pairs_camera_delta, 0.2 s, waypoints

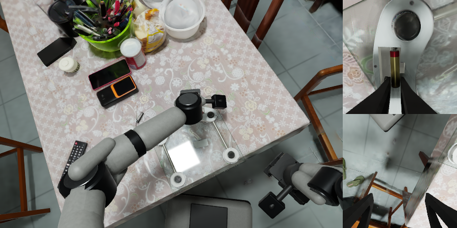R 300 176 623, 11 31 94, -69 -66 30, 66. L 75 -5 815, 14 29 95, 4 96 -29, 12. Camera 809, -11 -31 -95

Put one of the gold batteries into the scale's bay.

R: position x=+0 y=+0 z=+0 rotation rx=+0.1 ry=+0.1 rz=+0.0 grip=+1 | L: position x=+4 y=+4 z=+1 rotation rx=-0.5 ry=+0.2 rz=+0.6 grip=+12
